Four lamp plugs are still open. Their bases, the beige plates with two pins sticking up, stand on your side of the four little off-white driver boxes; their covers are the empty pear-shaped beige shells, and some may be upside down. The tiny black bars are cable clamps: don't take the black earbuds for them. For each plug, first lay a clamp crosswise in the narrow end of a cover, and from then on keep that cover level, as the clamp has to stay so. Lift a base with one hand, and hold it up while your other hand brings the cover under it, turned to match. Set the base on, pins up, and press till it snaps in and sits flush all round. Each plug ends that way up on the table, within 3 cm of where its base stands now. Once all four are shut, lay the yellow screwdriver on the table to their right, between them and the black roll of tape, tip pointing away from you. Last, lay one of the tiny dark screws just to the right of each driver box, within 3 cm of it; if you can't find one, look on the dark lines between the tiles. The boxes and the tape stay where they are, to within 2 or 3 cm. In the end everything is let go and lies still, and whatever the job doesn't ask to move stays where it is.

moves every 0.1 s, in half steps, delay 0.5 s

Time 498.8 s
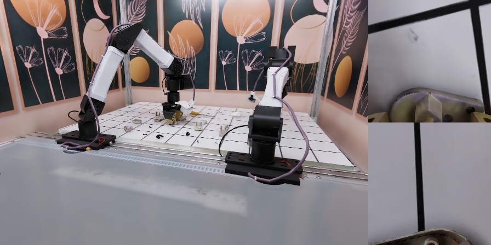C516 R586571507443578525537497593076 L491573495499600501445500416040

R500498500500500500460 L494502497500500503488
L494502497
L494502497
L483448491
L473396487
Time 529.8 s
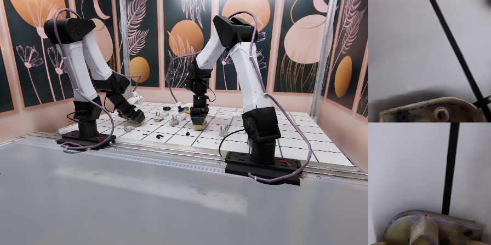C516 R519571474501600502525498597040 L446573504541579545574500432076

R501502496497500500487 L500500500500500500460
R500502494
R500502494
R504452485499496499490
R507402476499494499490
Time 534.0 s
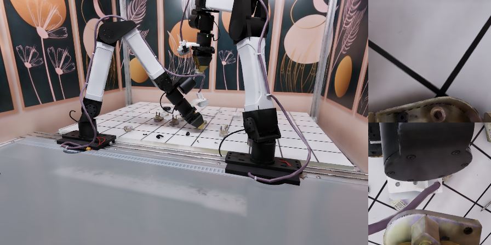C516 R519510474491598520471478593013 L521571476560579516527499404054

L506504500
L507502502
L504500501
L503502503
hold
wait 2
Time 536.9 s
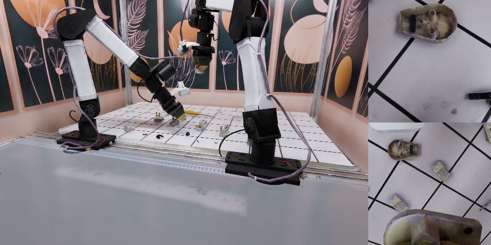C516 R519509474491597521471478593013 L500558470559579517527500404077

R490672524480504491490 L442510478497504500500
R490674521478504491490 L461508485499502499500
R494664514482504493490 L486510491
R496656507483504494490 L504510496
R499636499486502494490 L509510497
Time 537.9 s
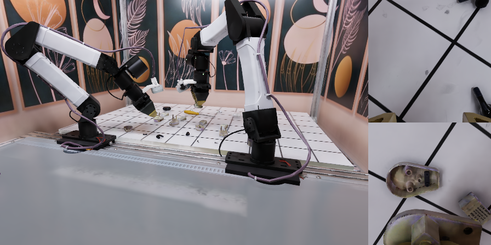C516 R518545476496599512474488596013 L474554461559579517527501404031

R510534485486498494490 L511488503502500490500
R509528483487498496490 L510490502502500493500
R509526486487498496490 L506492500500500494500
R509524486490498496490
R509524486490498496490
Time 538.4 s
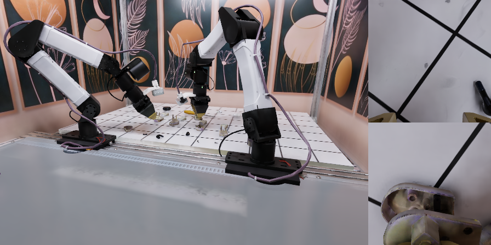C516 R518559476498600508474492596013 L473557461556582516527500404031

R509522486490498496490
R509522486490498496490 L497504497
R507516487492498497490 L497504497
R507508487494498497490 L497504497
R506502489 L497504497
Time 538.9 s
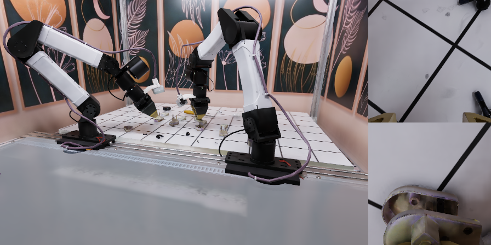C516 R518561475498600506474494596013 L475555462559579517527501404031

R504502490 L497504500
R504502490 L497504500
R504502490 L497504500
R504502493 L497504497
R501502496 L499504499
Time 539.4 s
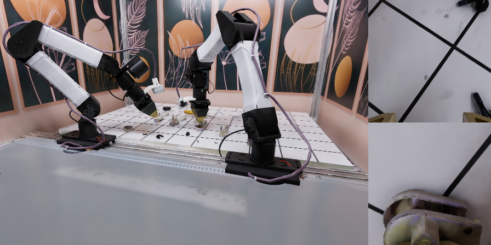C516 R518563475499600504473496596013 L475555462559579517527500404031

hold
hold
hold
R504504501497496500490
R506510503496490499490
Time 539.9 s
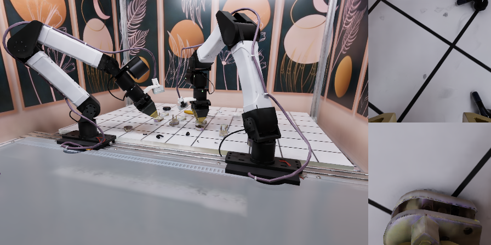C516 R519563474500600502472498596013 L475555461559579516527500404031

R507516502496492499490
R503520500494494497490
R500520500494496497490
R501520499493498498490
R499522499497498500490
R499526496501500501490
R519584451478500491490
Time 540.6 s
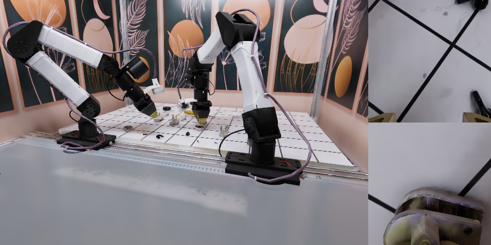C516 R520564473501600500470500595013 L475555461559579516527500404031

R538640404454500481490
R537630406455500482490
R534620414458500482490
R510546470486500494490
R487476524514500506490
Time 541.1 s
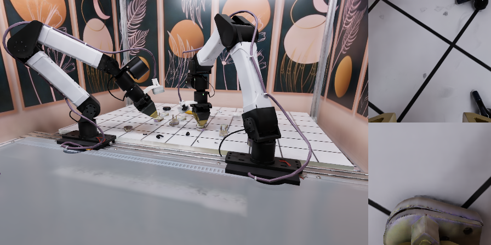C516 R520567473502600498469502595013 L475555461559579516527500404031

R488466522511500506490
R491462514507500504490
R493464513507500504490
R491464514507500504490
R491468514508500503490
R490468515510500504490
R490470518510500504490
R490470518510500504490
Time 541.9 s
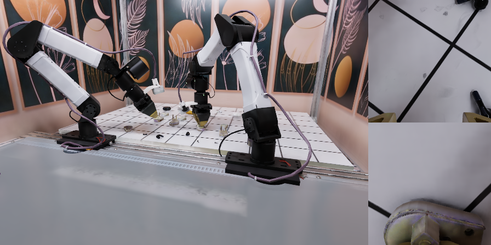C516 R521568472502600498469502595013 L475555461559579516527500404031

R490472515510500504490
R493478510507500504490
R496488504
R499498501
hold
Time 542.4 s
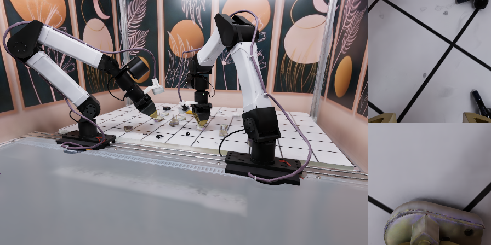C516 R521566472502600498469502595013 L475555461559579516527500404031

hold
hold
R499516499 L470522487494510525500
R500530500 L442546472485518551500
R500538500 L430546471483524569500
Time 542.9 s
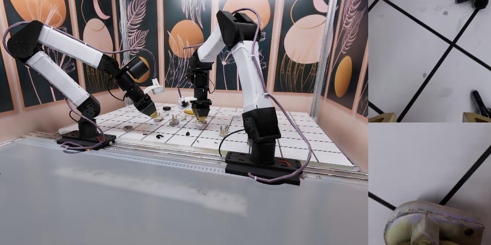C516 R520563474500600502469498595013 L475555461559579516527500404031

R499546499 L433530474482530573500
R499542501 L439512484488534576500
R497536503 L439504489493540579500
R496532504 L455504494498536569500
R497532503 L469504500499532557500
R499532501497500500516 L473518498502524537500
R499532501497500500516 L477532500502518523500
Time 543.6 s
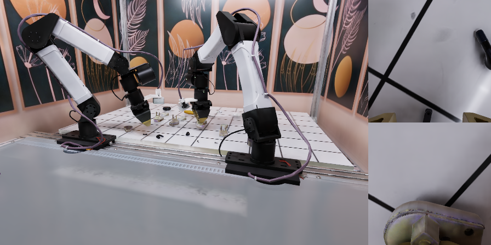C516 R520564474500600502469498595013 L466564458531595506517500402031

R503482492499500499513 L480512497500508511500
R506430483 L484494498497502506500
R504408487504502501500 L487486498
R503394497508504503500 L489486497
R526412478506522503500 L489486497
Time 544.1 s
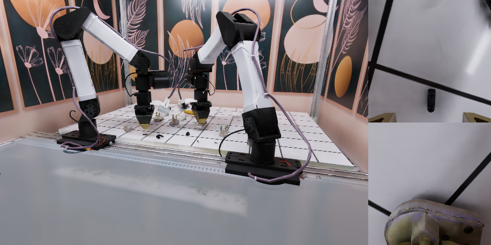C516 R520565474500600503469497595021 L464568458501600501501501400031

R552438453500540500500 L489486497
R572454436497562500500 L489486497
R579462432497574503500 L489486497
R576470446504578504512 L489488497
R570478454507578507512 L492488500
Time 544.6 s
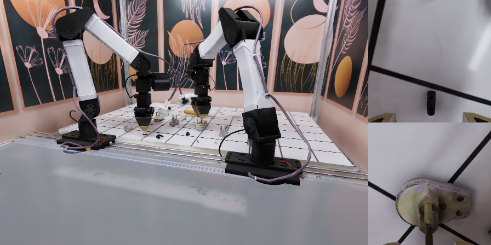C516 R520558474499600505469495595027 L463569458500600501499501400031

R566490461508568506507 L494492500
R561496471511556506500 L497496500
R538516479501534501500
R519534485490516498500
R501526496492506500500
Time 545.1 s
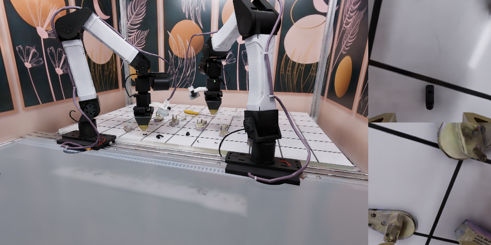C516 R533552464500600506505494600036 L462568458499600500499500400031

R499520499494504500500
R499506501
hold
hold
hold
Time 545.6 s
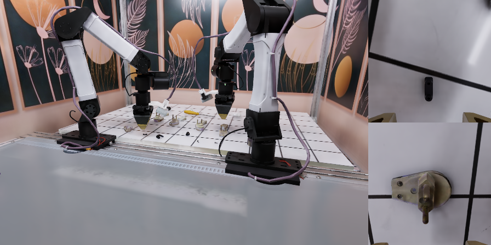C516 R542555457501600504529496595039 L461567458497600500498500400031

L508514503500500494500
L514528506502500493500
L511540506500500494500
L500552500
L489552494497500506500
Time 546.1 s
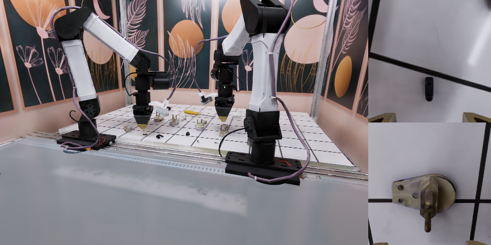C516 R542557457501600501530498595039 L461567458497600500498500400031

L486542491497502506500
L492530494
L490526493
L490524493
L489524491
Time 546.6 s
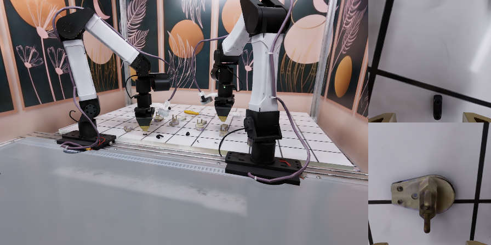C516 R542557457501600501531498595039 L463570459500600501499501400031

L487522493
L487522493
L490518493
L496510496
L500504497
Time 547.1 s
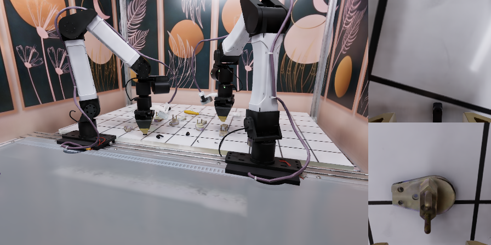C516 R542557457501600501531498595039 L463572459500600501499501400031

hold
hold
hold
hold
L499500499499500501469
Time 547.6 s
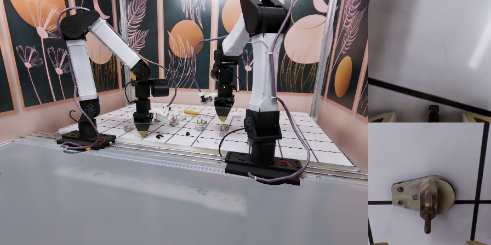C516 R542557457501600501531498595039 L461575458498600500498500400031

L500500500499500501469
L500500500499500501489
hold
hold
hold
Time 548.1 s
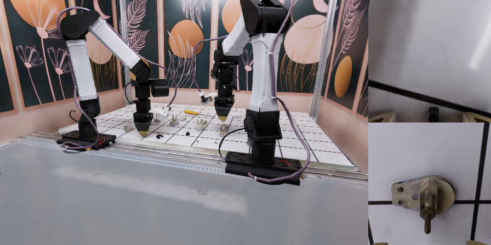C516 R542557457501600501531498595039 L462575458498600500498500400021

L489460494
L478422488
L445424498499500504497
L421442510499496504497
L395462521497488508497
L384468524496484510497
L415458536501486501497
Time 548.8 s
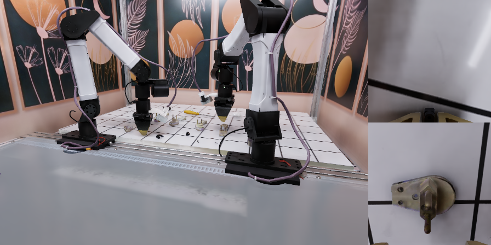C516 R542557457501600501531498595039 L461574458497600499498499400004

L451450547509488492497
L470486532504492499497
L480516520497496506497
L489518508497498506497
L493514507
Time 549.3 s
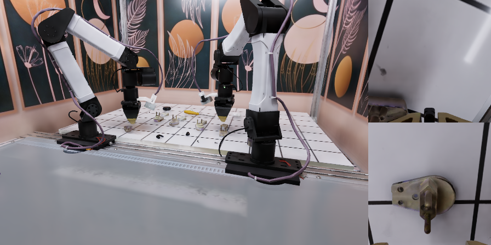C516 R542557457501600501531498595039 L448563463500600500508500400004

L500504506
L500502506
L500502506
L499502504
L499500504
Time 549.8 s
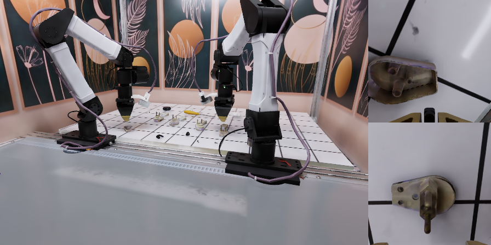C516 R542557457501600501531498595039 L442562467497600498514498401004

L499498504
L500498503
hold
hold
hold
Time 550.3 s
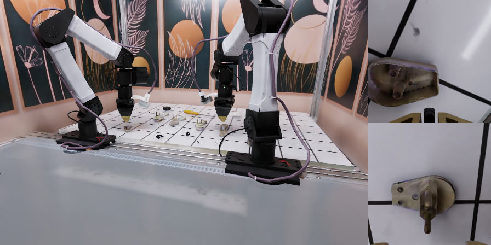C516 R542557457501600501531498595039 L442563468498600498514498401004

hold
hold
L506516509504494499497
L512532516504488496497
L510540513503484497497
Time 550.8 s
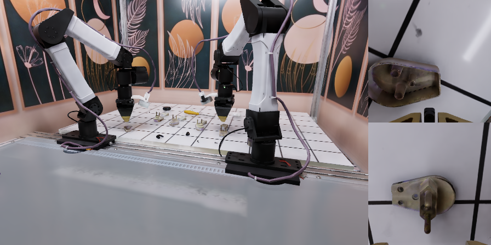C516 R542557457501600501531498595039 L442563468499600499514499401004

L507542510500482500497
L503532506499486501497
L499524501499492501497
L499512501499494501497
L499508501499494501497
L500506503500494503497
L499504501499494504497
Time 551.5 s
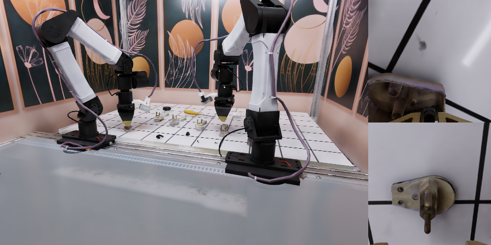C516 R542557457501600501531498595039 L442568468500600500518500402004

L497504500497496503497
L497504500
hold
hold
hold
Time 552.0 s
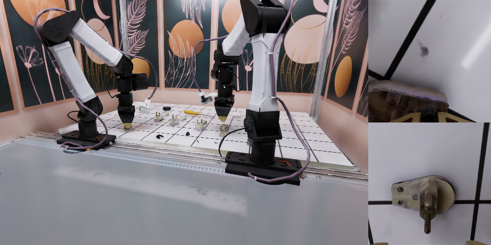C516 R542557457501600501531498595039 L442570469500600500520500402004

hold
hold
L501498501500500500514
L501500501500500500506
L501498501
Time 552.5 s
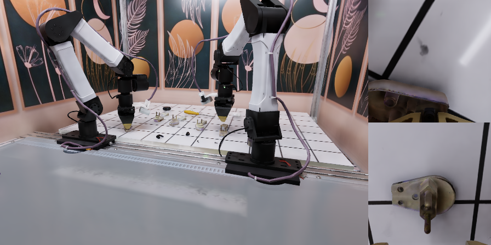C516 R542557457501600501531498595039 L442571468499600498521499402004

hold
hold
L503498503
L504498501
hold
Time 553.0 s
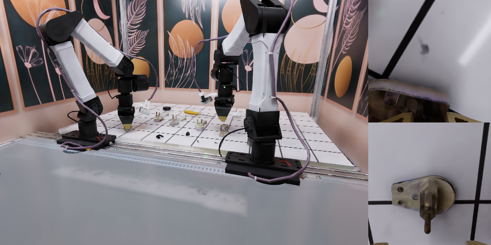C516 R542557457501600501531498595039 L442571468498600498522499402011

hold
L497466497503496500500
L492436494506494500500
L490446501514470509500
L484476504518448521500
L479500495521428527500
L477500497527416524500
L483490503537410515540
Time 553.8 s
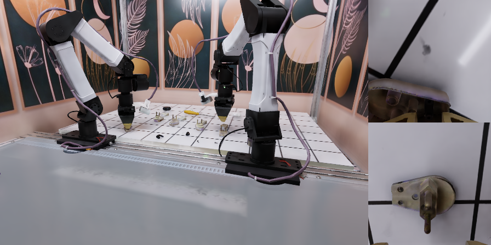C516 R542557457501600501531498595039 L442571469498600498523499403009

L487486507544408508540
L473496501548410506532
L460504497549412505513
L459502498552416499506
L459502501555416494500
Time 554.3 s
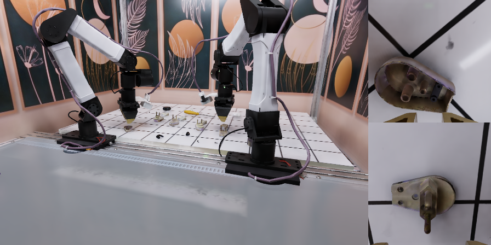C516 R542557457501600501531498595039 L442565470490599510552514416018

L470492507558420477500
L480484511561422463500
L481486510559426454500
L487486510559430449500
L486492508549442453500
